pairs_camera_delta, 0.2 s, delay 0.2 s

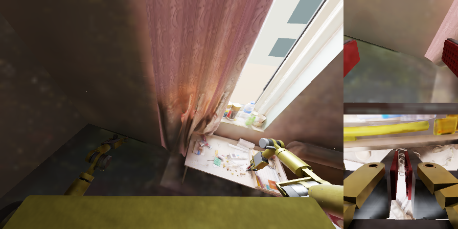R 645 448 911, -4 75 67, -35 61 -71, 7. L -411 193 918, 1 -7 100, 100 -1 -1, 83. Base. Camera 973, 1 -71 -70

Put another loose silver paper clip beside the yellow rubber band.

R: position x=+0 y=-20 z=-20 rotation rx=+0.0 ry=+0.0 rz=+0.1 grip=-4 | L: position x=+0 y=+0 z=+0 | base forward=+0 left=+0 turn_left=+0.0
